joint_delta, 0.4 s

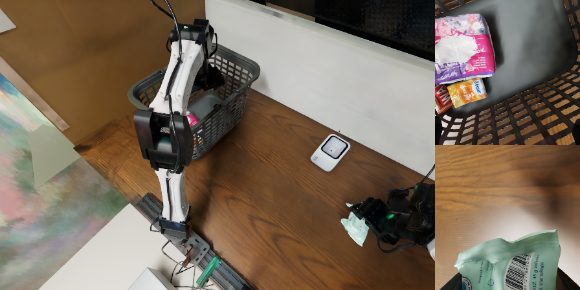R joints 8 98 70 -43 -16 18, 372 -150 124, 29 31 -90, -5 -94 -34, 59. L joints 28 108 119 -82 -3 -36, 355 454 274, 25 22 -94, 88 -45 14, 96. Camera -30 69 755, 44 36 -83, 63 -78 0

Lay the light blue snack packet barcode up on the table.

R489523461544608432494 L494602520490348472501
